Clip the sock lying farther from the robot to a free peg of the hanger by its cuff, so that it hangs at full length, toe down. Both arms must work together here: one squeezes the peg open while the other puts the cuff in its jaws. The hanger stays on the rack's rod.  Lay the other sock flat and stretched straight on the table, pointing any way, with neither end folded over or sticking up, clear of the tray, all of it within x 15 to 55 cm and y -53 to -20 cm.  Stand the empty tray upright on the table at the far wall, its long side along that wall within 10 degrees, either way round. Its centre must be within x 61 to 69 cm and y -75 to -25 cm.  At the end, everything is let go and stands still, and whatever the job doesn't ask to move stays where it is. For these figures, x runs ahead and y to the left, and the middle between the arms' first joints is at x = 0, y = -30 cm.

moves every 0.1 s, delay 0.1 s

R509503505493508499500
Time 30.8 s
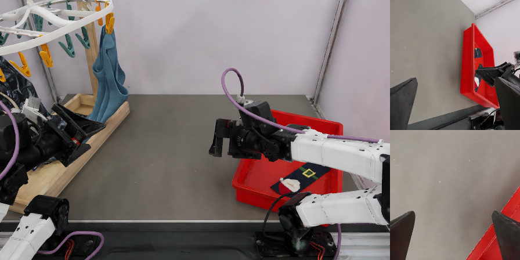C536 R525647423463554576593528525091 L440617403542514590557419486090

R519506509487515499500
R534504521479528499500
R543494533476539500500
R549488539476545501500
R552489539476548501500
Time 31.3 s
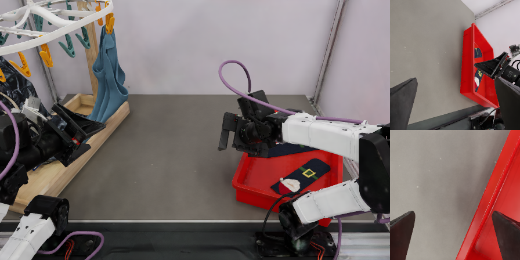C536 R534650430484570569596527495091 L440617403542514590557419486090

R556492536477549501500
R558495534477550500500
R560499531478551499500
R562501529479552497500
R564506528480551495500
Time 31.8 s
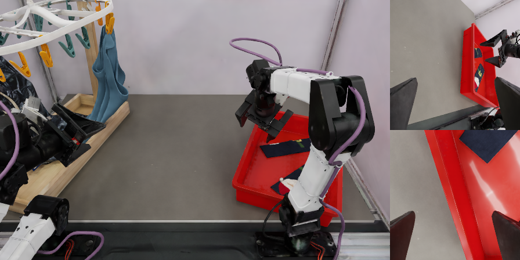C536 R554648448519587545574518435091 L440617403542514590557419486090

R565509527481550494500
R556511523485540494500
R546510519489530494500
R528503506493518495500
R516496499496510495500
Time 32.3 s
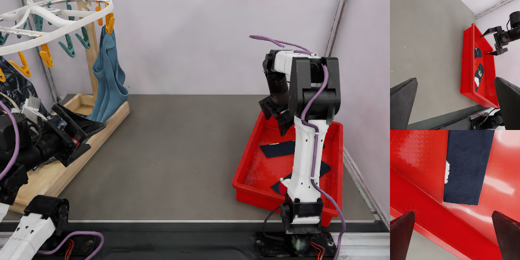C536 R574655463536592514532501405091 L440617403542514590557419486090

R509492493498505496500
R507492494499503496500
R506492496499503496500
R506492496499503496500
R506492497500502496500
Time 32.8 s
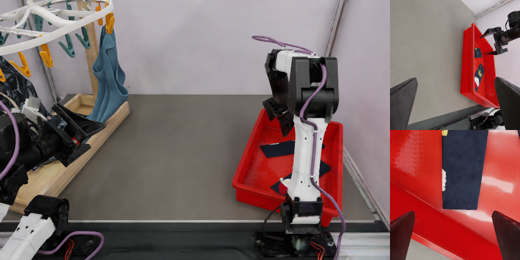C536 R576655463538592509527499404091 L440617403542514590557419486090

R504494499500501497500
R502497499
R500497500
R499498501
hold
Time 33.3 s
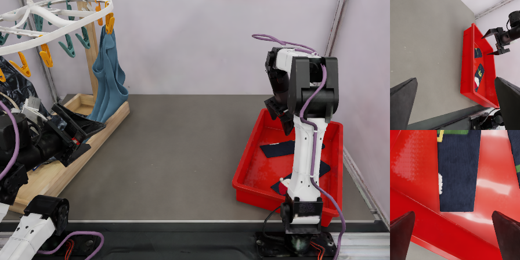C536 R578653462541591508526497403091 L440617403542514590557419486090

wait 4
R504508506503500501500
R509517511505500500500
R516534509505501500500
R521550505503502500500
R519553500
R514549500501501501500
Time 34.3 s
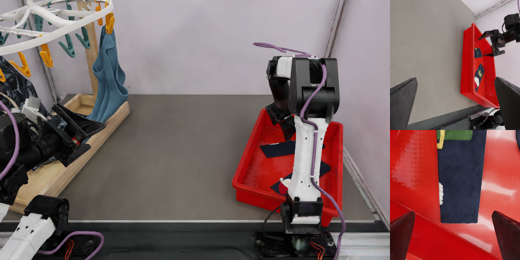C536 R580662463541591509524499403091 L440617403542514590557419486090

R506541501500500501500
R503535500
R502531498497499501500
R501529495496499501500
R502524494496499501500
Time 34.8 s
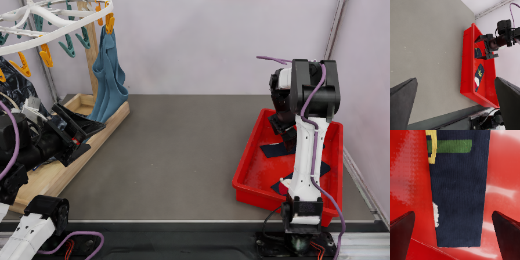C536 R583671463542590510522500403091 L440617403542514590557419486090

R502521493497499501500
R502517493497499501500
R501515494497499501500
R501514495497499501500
R502514495497499501500
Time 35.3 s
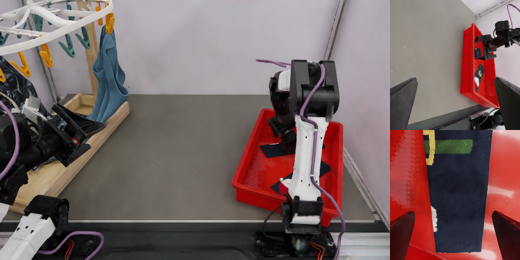C536 R583674463542590509522500403091 L440617403542514590557419486090

R501513495497499501500
R500510495497499501500
R501505498
R501503499
R500503499
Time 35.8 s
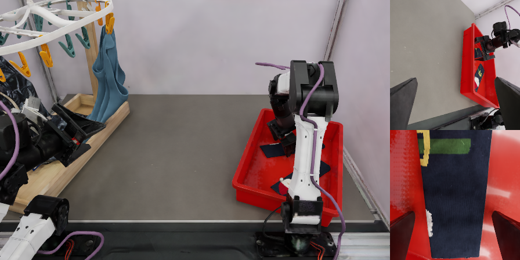C536 R583676462542591508523498403090 L440617403542514590557419486090

R500503499499500501468
R500503499499500501468
R500503498499500501477
R500502497499500501490
R500502497499500501491
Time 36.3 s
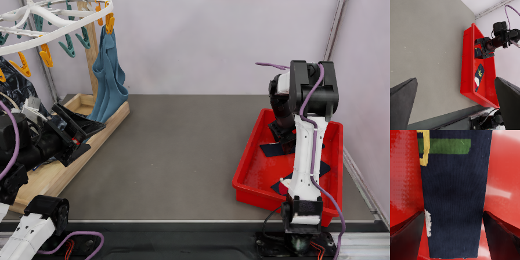C536 R583676462542591509524498403069 L440617403542514590557419486090

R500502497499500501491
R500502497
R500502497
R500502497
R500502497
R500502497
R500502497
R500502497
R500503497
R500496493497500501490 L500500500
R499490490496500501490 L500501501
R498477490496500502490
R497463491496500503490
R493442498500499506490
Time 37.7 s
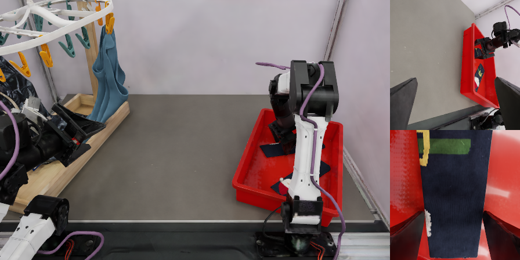C536 R583676461541591506524496403069 L440617403542514590557419486090

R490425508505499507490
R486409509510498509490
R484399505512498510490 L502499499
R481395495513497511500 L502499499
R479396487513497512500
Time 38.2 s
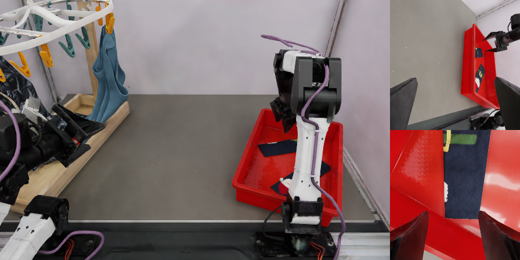C536 R580652466533593514525505403058 L440618403542514590557419487090

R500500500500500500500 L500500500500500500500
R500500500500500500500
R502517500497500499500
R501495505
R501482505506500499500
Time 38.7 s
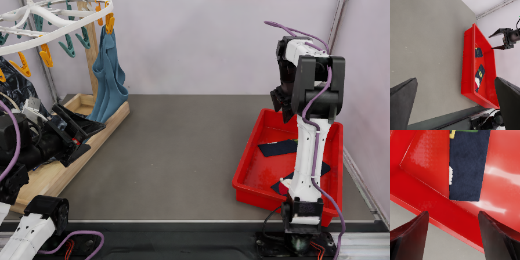C536 R578646466529595515526507404058 L440618403542514590557419487090

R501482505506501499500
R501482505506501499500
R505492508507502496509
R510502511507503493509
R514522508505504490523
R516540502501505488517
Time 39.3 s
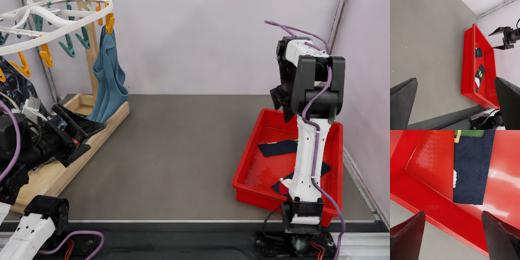C536 R579647467531594517526509404069 L440618403542514590557419487090

R513548498499505489519
R511548500500505491509
R507543503501504494506
R504541502500503496500
R502533501500502497500
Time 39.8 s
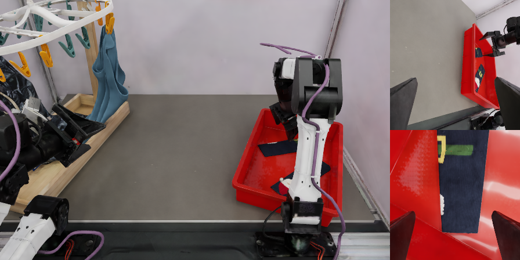C536 R583663465539591513524504403090 L440618403542514590557419487090

R501526500500502498500
R501521498499502498500
R501519497499502498500
R501517495498502498500
R501515495498502498500
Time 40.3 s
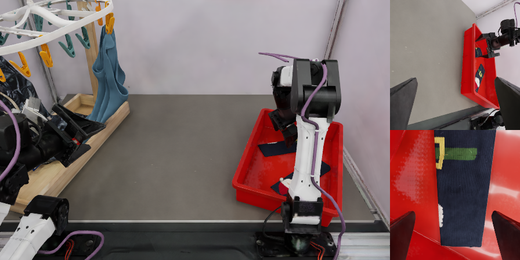C536 R583669465540591513524504403090 L440618403542514590557419486090

R501511496498502498500
R501510496498502498500
R501511495497502498500
R501511495497502498500
R500510495498502498500
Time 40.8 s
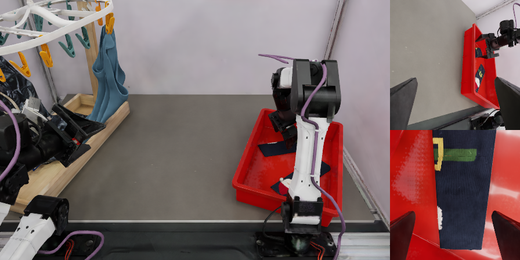C536 R583670465540591513523504403090 L440618403542514590557419487090

R499506496
R499501499
R498498502
R499498502
R499498501
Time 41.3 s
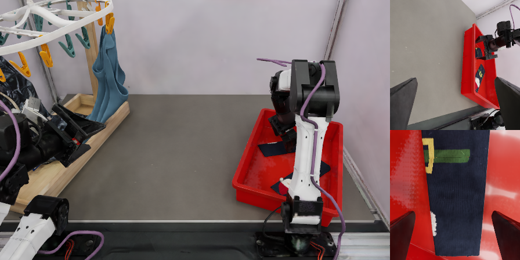C536 R583673464542590511521501402090 L440618403542514590557419487090

R500498501
R500498501
R500498501
hold
hold
hold
R500498501
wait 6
R498501498497499501500
R496503496495498502500
R496506496495498502500
R495512496495498502500
R495516494494498502500
R495518494495498502500
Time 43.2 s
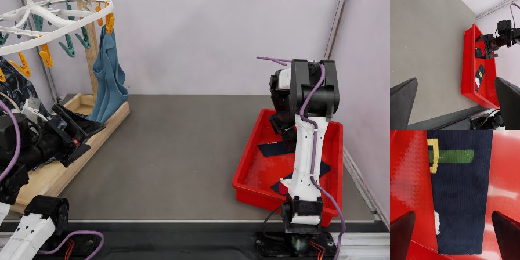C536 R583672465542590511522501402090 L440618403542514590557419487090

R496514494495498502500
R496511494496498502500
R496511494496498502500
R496511494496499502500
R496511494496499502500
R496511495496499502500
R496510495497499502500
R496507496498499502500
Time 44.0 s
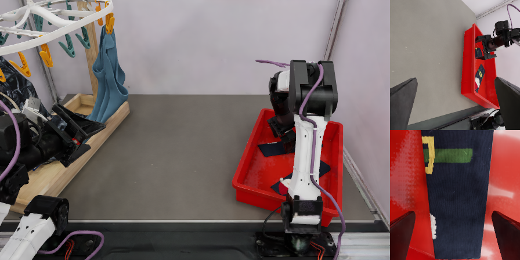C536 R583675464542591508522499403090 L440618403542514590557419487090

R497503496
R499502497
R499501498
R499501498
R500501498
R500502498502500501500
R499502498
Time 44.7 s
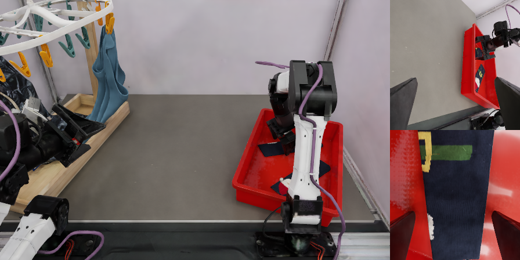C536 R582676463541591508523498403090 L440618403542514590557419487090

R499502498
R499501498
R500501498
R500501498
R500501498
R500501498
R500501498
R500501498500500501468
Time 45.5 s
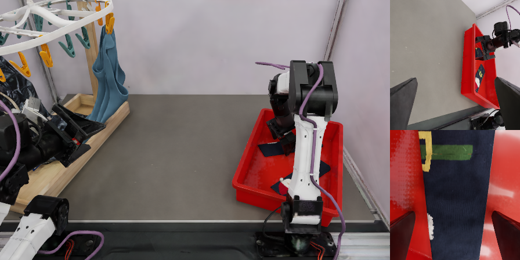C536 R582676463541591509524499403090 L440618403542514590557419487090

R500501498500500501468
R500501498500500501477
R500498499500501501491
R500498499500501501491
R500498499500501501491
R500498499
R500498499
R500498499
R500498499
R500498499
R500498499
R500498499
hold
R500493496499500501490
R500487494497500501490 L500500500
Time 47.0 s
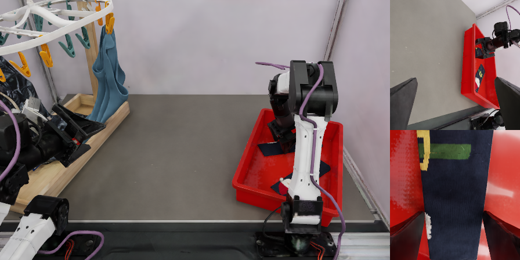C536 R582676463540591509524499403069 L440618403542514590557419487090

R501476492497500501490 L500501500
R502465491496500500490 L500501500
R506449495 L500501500
R508434500500500498490
R508423504503500499490
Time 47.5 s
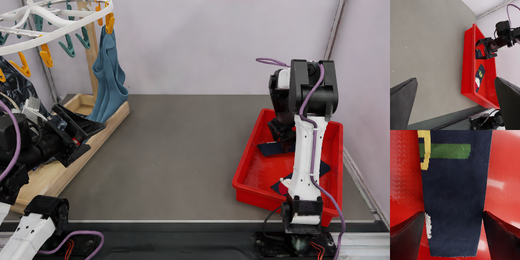C536 R580671460537593503524494403069 L440618403542515590557419487090

R508420503504500500490
R501417501507499503490
R494415499510498506490
R484411497514497509490
R477407495517496512490
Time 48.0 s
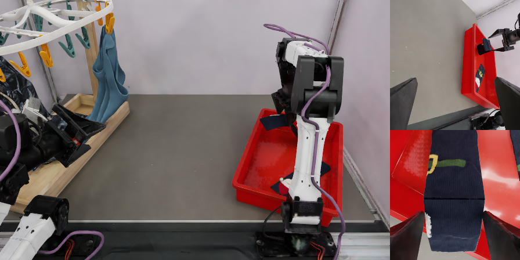C536 R580645465532594512525504403069 L440618403542515590557419487090

R461412493519494518490
R448419491519492523490
R431441492514489529490 L507483508510505503500
R416456495510487533490 L514466517520509505500
R408475496504486535490 L527453526531515508500
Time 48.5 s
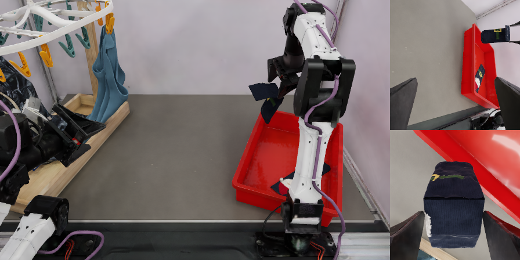C536 R564618463506595532528529408069 L440617404542513590558420484090

R407485495499486536490 L537446533538519510500
R408489491495487537490 L544446530542520511500
R409494488491487538490 L543443527546518510500
R410493484488487538490 L540442519549515507500
R411490482486487539490 L538441511551514505500
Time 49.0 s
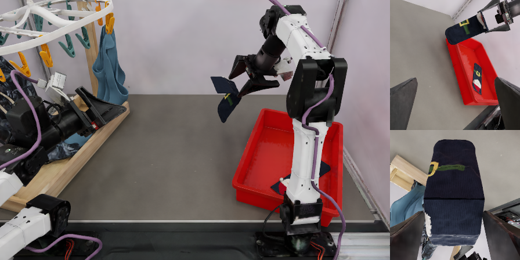C536 R531615457461590521530534411069 L454607416562491578558438447090

R413485476483487540490 L533444504552510503500
R415481471480486541490 L529445498553508501500
R420475464476485541490 L523450494551505500500
R424470460473484541490 L519456492549503499500
R434468458469483539490 L514470493537501499500
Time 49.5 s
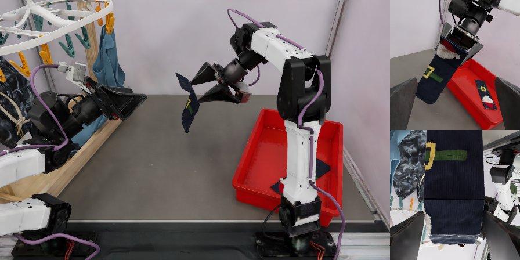C536 R501613444426566490533524409069 L467595421573461557551476418090

R442466457467483538490 L512484495526501500500
R455469462469485532490 L507490495516500500500
R466472467472487527490 L503491495511500499500
R477478477479490520490 L501493496507500499500
R484484485484492514490 L502498498504500500500
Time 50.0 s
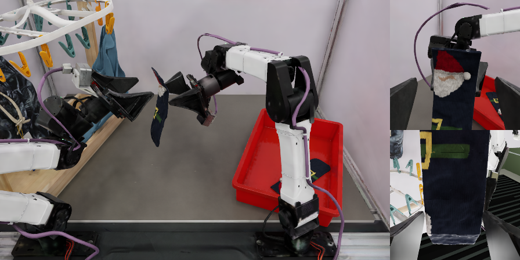C536 R481606427414528458545504411069 L471591421573449545551497414090

R490490493490495510490 L503502500
R494493498493497507490 L503504501
R496493500496499505490 L503504501
R497494500497499504490 L502502501
R497495500498499504490
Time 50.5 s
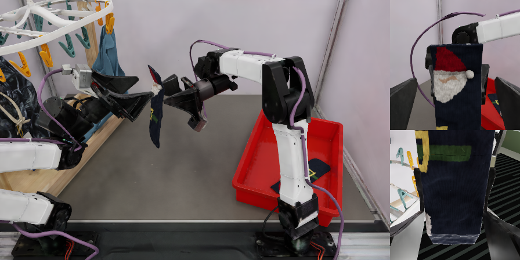C536 R479605424414518452549499413069 L471591420573448543551500414090

R498493500498499504490
R498494500499499504490
R498496500
R499498500
hold
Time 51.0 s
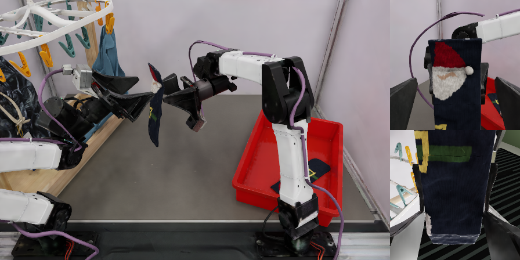C536 R478603424414514451549499413069 L471591420574448543551500414090

hold
hold
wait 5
L503495503502499497500
L506489506504498494500
L513489509504498493500
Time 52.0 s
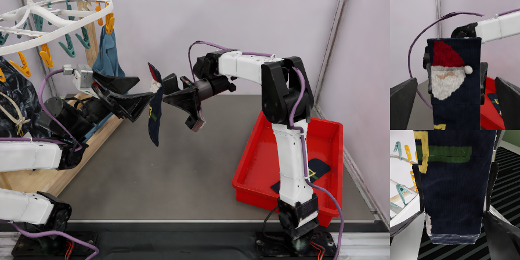C536 R478603424414514451550499413069 L472591420574448543550500413090

L515487513504497493500
L514484512504497494500
L510480510505497494500
L503480506505497494500
L498482504505496495500
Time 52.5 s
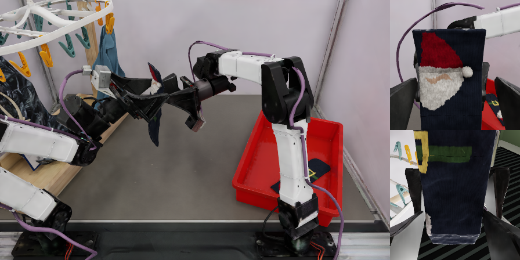C536 R478603424414514451550499413069 L481594424575449542548498412090

L495484502504496496500
L494484501504497496500
L495484501504497496500
L495484501504497496500
L495486501504497496500
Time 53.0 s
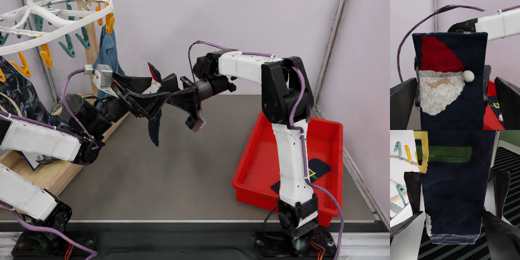C536 R478603424414514451550499413069 L481593425574447542549498413090

L496490500503498497500
L497494500
L499497499
hold
hold
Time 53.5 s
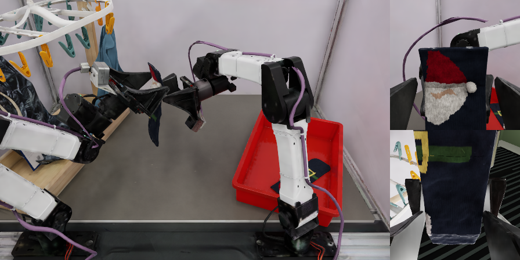C536 R478603424414514451550499413069 L480590425571444542551499414090

hold
hold
hold
L501502500
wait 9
L500502501499500500469
L500502501499500500469
L500501501499500500478
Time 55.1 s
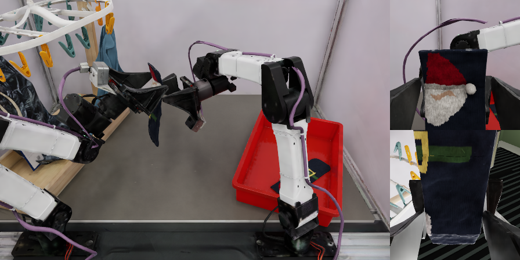C536 R478603424414514451550499413069 L480589425571443542551500414081

L500501500499501500491
L500501500499501500491
L500501500499500500491
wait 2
R499500500499500500523
R500500500500500500523
R500500500499500500519
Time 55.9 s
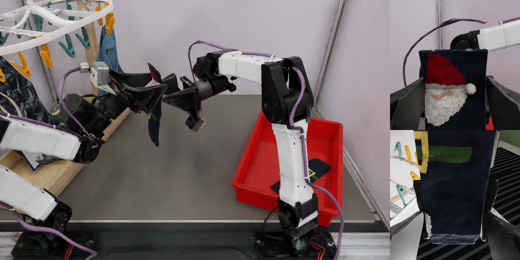C536 R478603424414514451550499413080 L480589425571443542551500414069

hold
hold
hold
hold
R506503511506503501500
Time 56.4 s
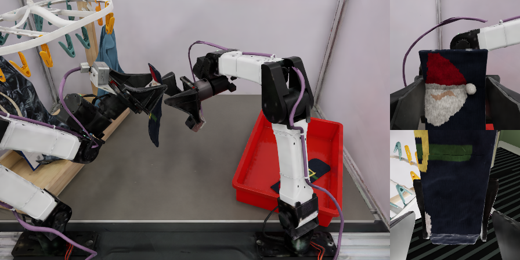C536 R478603424414514451550499413090 L480590425571444542551499414069

R511506522512506502500
R516509531529509505500
R519511537544511508500
R513508528556508511500 L495503504500498501490
R506504516562505512500 L489504507499496502490
R502496508566503512500 L477506512498492503490
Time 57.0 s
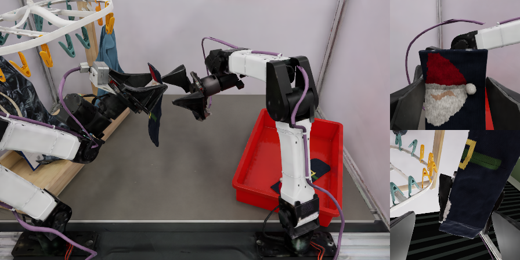C536 R483607436408522466539531413090 L480589425571444543551499414069

R500489506568503512500 L467508516498489503490
R499485510569504512500 L459513518497486504490
R498485513569506511500 L456517519496485505490
R495484516569506510500 L455519518495484505490
R492481518569507510500 L454519517495484505490
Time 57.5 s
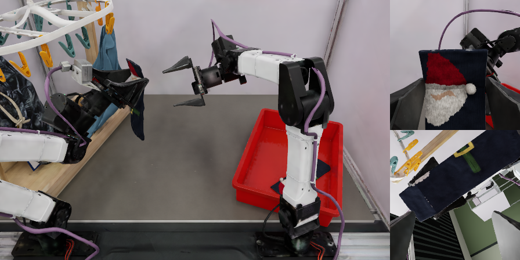C536 R484605438405527488530584454090 L464589431561444556567499426069

R485477519570507509500 L454520514495484505490
R480474518571508508500 L454521514494484505490
R474469517571509508493 L454521511494484505490
R471464517572510508493 L454520509493484504490
R466458516571512509490 L456520507493484504490
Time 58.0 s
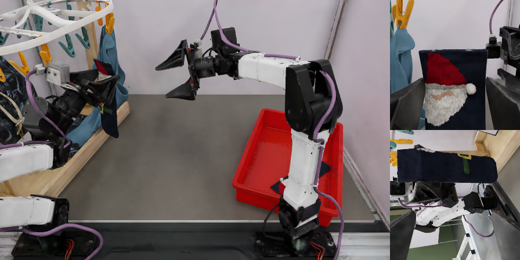C536 R478601443403520509522595520086 L443590436545446571584500446069

R463453515571514510495 L458520506493485503490
R458446510571516511490 L465519505494487503490
R455441507570519512493 L469519505494489503490
R451437500568522513487 L477516503495492502490
R448435495565524514491 L482513501496494502490
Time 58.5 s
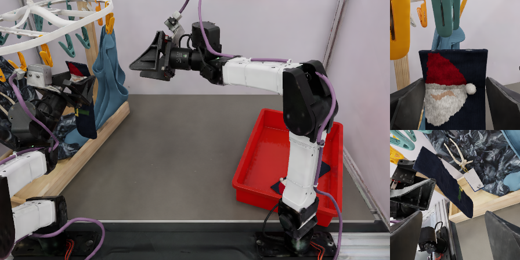C536 R460590442403499523518558579072 L426592436529448580594501467069

R448438487558525515486 L491512501496498502490
R450439480551525516491 L497512502496500501490
R463448478538520515490 L501513503496502501490
R473456478527515514495 L502512503496502501490
R491464492517512512500 L502511502497502501490
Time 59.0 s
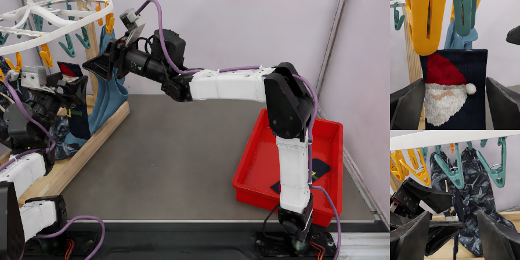C536 R435578428407475526525509596054 L422591436525448582596501472069

R502470502511510510500 L502511502497502501490
R507474508507509509500 L501510502497501501490
R508476507506507508500 L500506502
R507477506505506508500 L500503501
R507478505504505507500 L500502501
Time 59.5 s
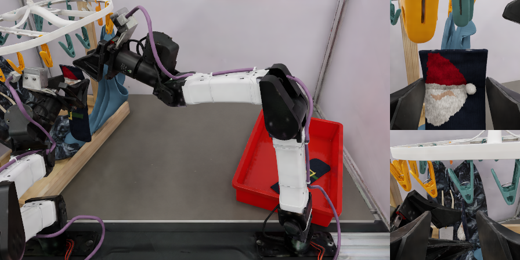C536 R433575427409469529530501595053 L423594436526450582595501470069

R506480503504504507500
R504486502503503505500
R502493500502502503500
R501498499
hold
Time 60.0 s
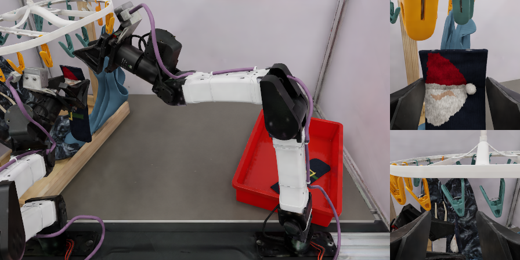C536 R435569429413462532535499594053 L423594436527451583595501470069

R499502497
R498503497
R498503498
R499503499
R499503500
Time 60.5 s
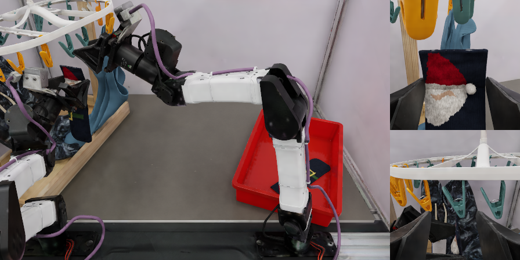C536 R435569428413461532535499594053 L423594436527451583595501470069

R500503500
R499503500
R499503500
R499503500
R499503500
R499503500
R500502500
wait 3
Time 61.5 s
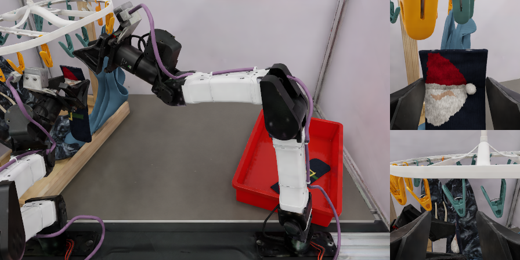C536 R434570428413462532535499594053 L423594436527451583595501470069

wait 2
R489500505500500499500
R478500509500500497500
R468497513
R464500514
R467501510500500498500
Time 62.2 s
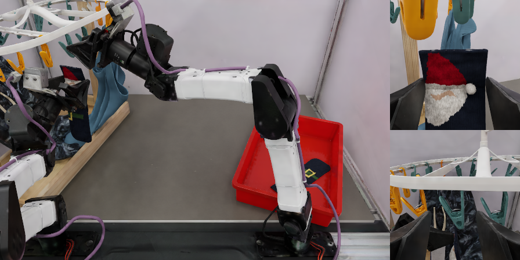C536 R429567431413462532535499594053 L423594436527451583595501470069

R471498507501500499500
R482498503
R491498501
R497500501502499499486 L500493502504499499490
R499498501503498499486 L501487503507497498490
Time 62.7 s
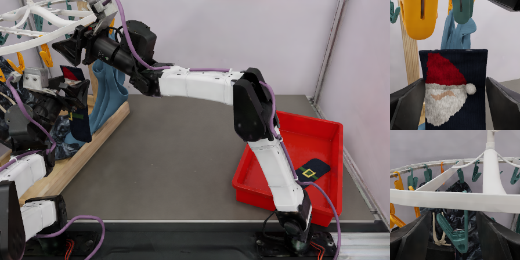C536 R421567433412463531534498594051 L422594436527451583595501470069

R500498503503498499479 L507487505507498497490
R501498506504498499488 L512488505507500497490
R501498508504498499481 L507487502507499498490
R501499508504498499487 L501486500506498499490
R503498511504499500482 L497486497506497499490
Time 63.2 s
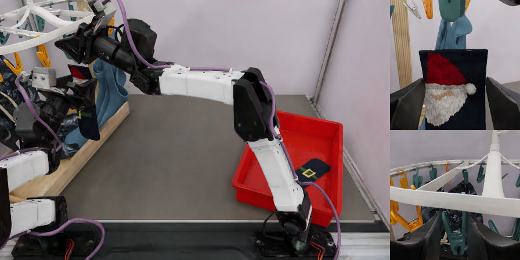C536 R420567432411463528531496595027 L427595439527450582595499468069

R503498511503500500490 L497485495506498500490
R502498509503500500492 L498486495506499500490
R500499505 L499486496505499500490
R500499505 L500488496505500500490
R500499505 L500490497504500500490
